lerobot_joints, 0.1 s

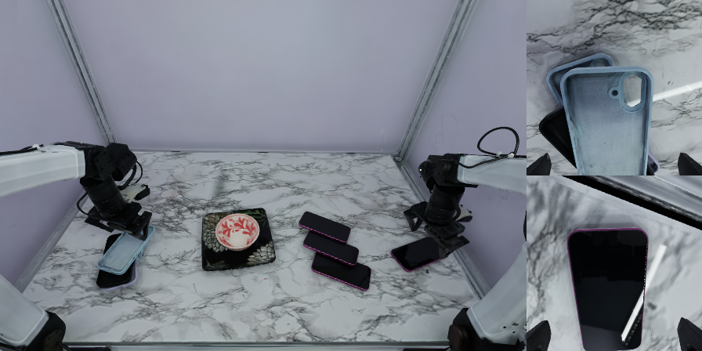R joints -5 95 62 -58 8 66, 274 -448 61, -2 -14 -99, -95 -31 7, 94. L joints -12 90 64 -60 1 4, 274 335 89, 6 -3 -100, -28 -96 1, 94. Camera -175 0 652, 77 -1 -64, 0 -100 2
{"right_j1.pos": -4.9, "right_j2.pos": 95.1, "right_j3.pos": 62.2, "right_j4.pos": -58.2, "right_j5.pos": 8.3, "right_j6.pos": 66.5, "right_grip.pos": 100, "left_j1.pos": -12.2, "left_j2.pos": 90.4, "left_j3.pos": 63.9, "left_j4.pos": -60.4, "left_j5.pos": 1.4, "left_j6.pos": 4.3, "left_grip.pos": 100}

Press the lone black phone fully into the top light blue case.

{"right_j1.pos": -6.5, "right_j2.pos": 98.4, "right_j3.pos": 59.7, "right_j4.pos": -51.3, "right_j5.pos": 6.3, "right_j6.pos": 63.3, "right_grip.pos": 100, "left_j1.pos": -12.8, "left_j2.pos": 95.6, "left_j3.pos": 65.3, "left_j4.pos": -60.0, "left_j5.pos": -0.4, "left_j6.pos": 2.7, "left_grip.pos": 100}
